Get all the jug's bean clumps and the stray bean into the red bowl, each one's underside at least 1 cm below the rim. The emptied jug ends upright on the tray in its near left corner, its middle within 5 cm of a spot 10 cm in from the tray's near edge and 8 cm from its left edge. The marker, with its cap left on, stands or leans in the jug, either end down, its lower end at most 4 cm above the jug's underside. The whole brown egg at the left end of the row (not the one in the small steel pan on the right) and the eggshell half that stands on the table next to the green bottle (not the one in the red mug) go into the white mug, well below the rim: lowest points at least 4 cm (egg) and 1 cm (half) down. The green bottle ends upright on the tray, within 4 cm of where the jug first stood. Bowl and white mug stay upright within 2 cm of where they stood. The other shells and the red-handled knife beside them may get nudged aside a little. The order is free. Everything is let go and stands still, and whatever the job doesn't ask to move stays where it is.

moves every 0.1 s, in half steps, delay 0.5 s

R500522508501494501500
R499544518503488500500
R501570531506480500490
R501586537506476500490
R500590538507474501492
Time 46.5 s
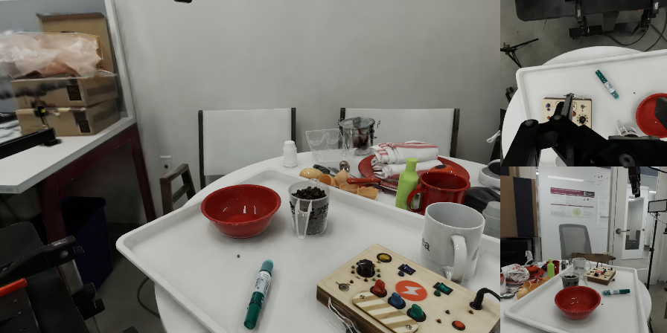C524 R486499341492598480440511579082e399401284

R502592540507474501494
R502592540507474501493
R503592541507474501495
R503592541507474501493
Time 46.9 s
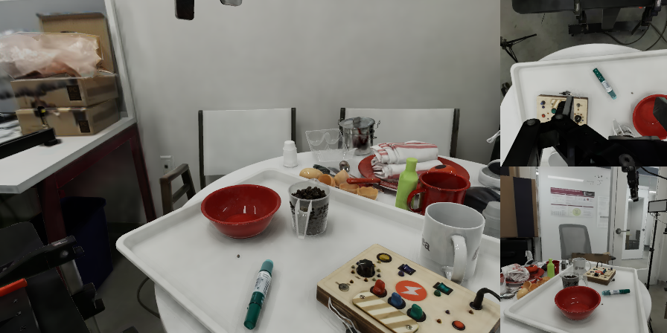C524 R486506344494598482435510575072e402401285

R503592541507472501493
R502592542507472501493
R503592544506472500492
R503592544506472500493
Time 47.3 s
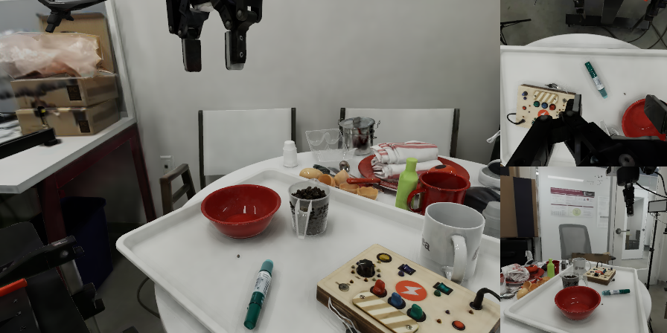C524 R486520349496599484426507567065e408400290

R504592542506472500495
R506594541506472500494
R507596539506472500494
R507596539506472500495
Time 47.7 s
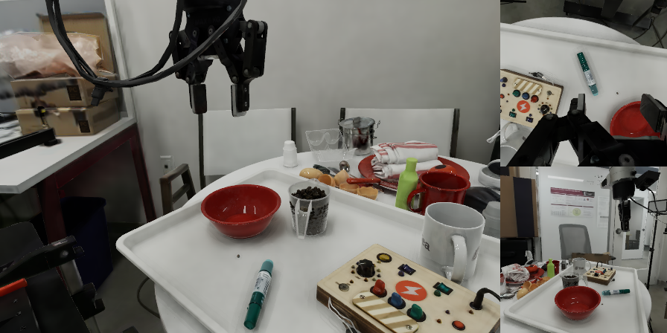C524 R486534355497599487418505557057e416401297

R507596542507470498494
R510594545507470498494
R512592546506470500495
R513594548506472500494
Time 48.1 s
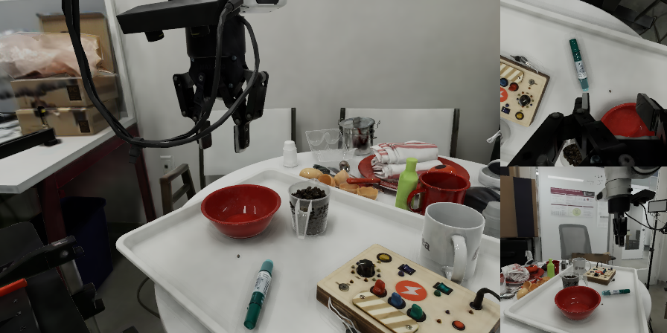C524 R485547361498599490411503546045e425403305

R515596549506472500494
R513596548507472498494
R513598545507470498495
R513596542507472498495
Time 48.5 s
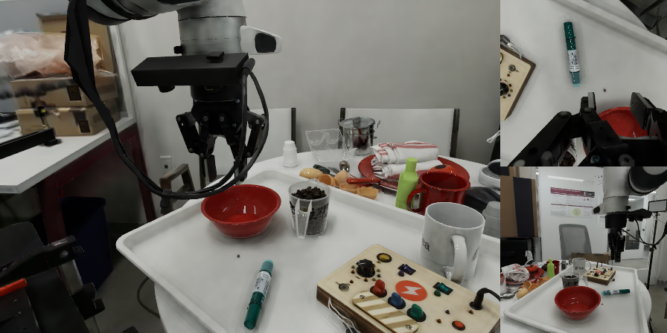C524 R485561365499600494406501534038e435408314

R513586539506474500500
R513566533504480498500
R514554526504484498500
R512544519503486497500
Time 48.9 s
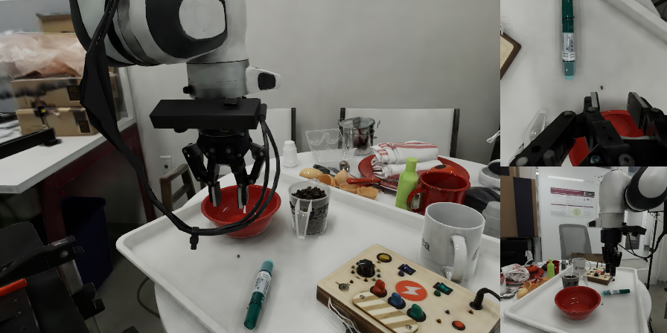C524 R485575371499600497402500522032e444416323

R512540514503488497500
R513534509503490497500
R513530507503492497500
R513526507503492497500
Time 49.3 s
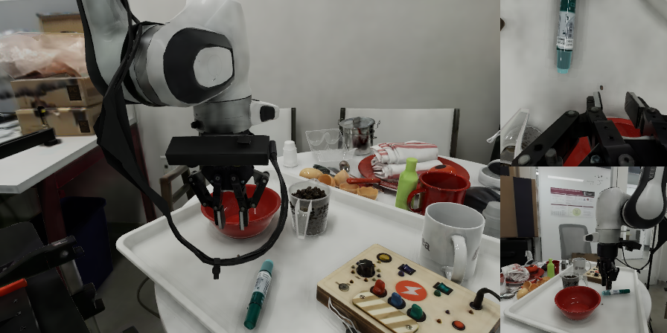C524 R485586374499600498401499513027e451424329

R513520507501492496500
R513512507501494496500
R514506505501494496500
R513502507
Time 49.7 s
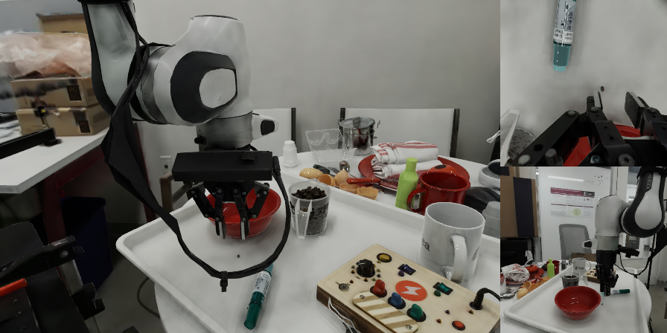C524 R485591375498600499400498509027e454428332

R513502504
R513508504
R509514502
R506518503
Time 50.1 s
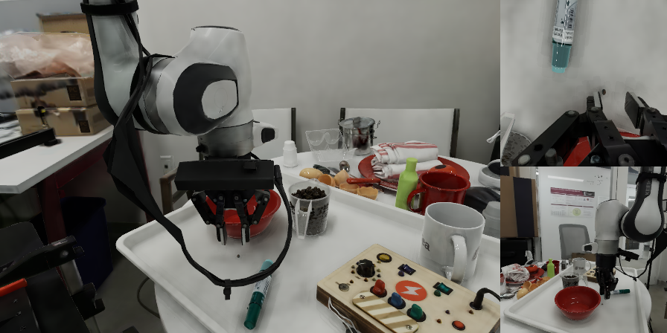C524 R485593375499600500400499508027e455430333

R503514503
R503510503
R503504503
R503500503
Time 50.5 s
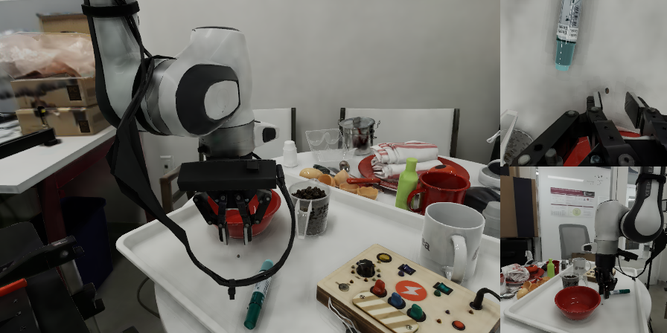C524 R486594376500600500400500506027e456431334

R503500503
hold
hold
hold
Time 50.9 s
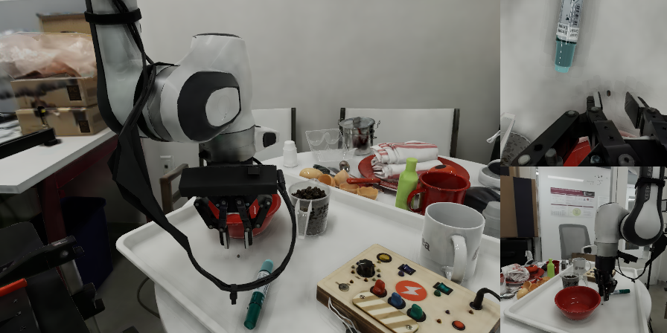C524 R486595376500600500400500506027e456432335

hold
hold
R500506500
R499512501
R499514501
